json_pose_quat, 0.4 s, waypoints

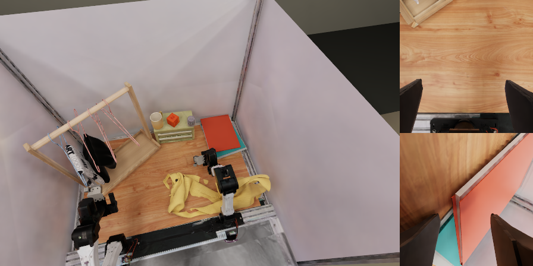R 464 -334 32, 80 -1 -60, 60 0 80, 55. L 173 303 282, 76 0 -65, 1 -100 0, 87. Camera -198 -96 1334, 54 -12 -83, -22 -98 0
{"right": {"position": [0.464, -0.334, 0.032], "rotation": [0.321, 0.632, 0.631, 0.314], "gripper": 0.055}, "left": {"position": [0.173, 0.303, 0.282], "rotation": [0.000, -0.908, -0.003, -0.418], "gripper": 0.087}}

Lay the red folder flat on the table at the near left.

{"right": {"position": [0.478, -0.337, 0.021], "rotation": [0.315, 0.635, 0.633, 0.310]}, "left": {"position": [0.173, 0.304, 0.281]}}
